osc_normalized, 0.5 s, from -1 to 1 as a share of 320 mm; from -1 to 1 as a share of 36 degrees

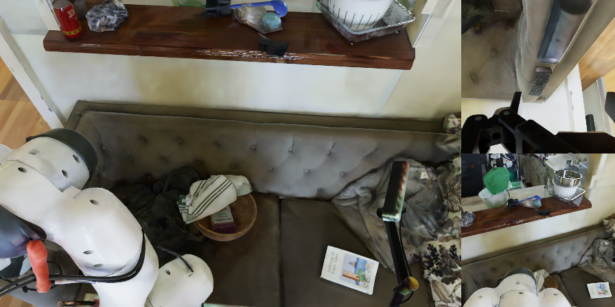R 265 507 -199, 72 11 -69, -15 99 0, 88. Camera -116 -158 775, 56 4 -83, 8 -100 0

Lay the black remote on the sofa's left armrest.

done
